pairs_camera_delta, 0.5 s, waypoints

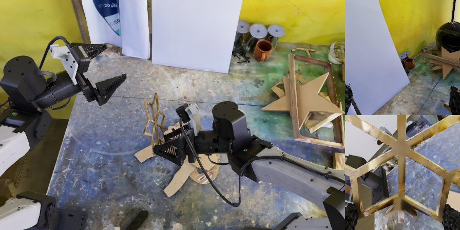R -24 74 718, -95 8 32, 28 -27 92, 81. L -141 -120 652, 83 -48 28, 55 78 -29, 94. Camera 834, 0 -48 -88

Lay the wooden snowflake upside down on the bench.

R: position x=+1 y=+9 z=-34 rotation rx=+4.8 ry=-9.9 rz=+0.5 grip=-41 | L: position x=+22 y=+57 z=-41 rotation rx=+16.0 ry=+9.8 rz=+10.1
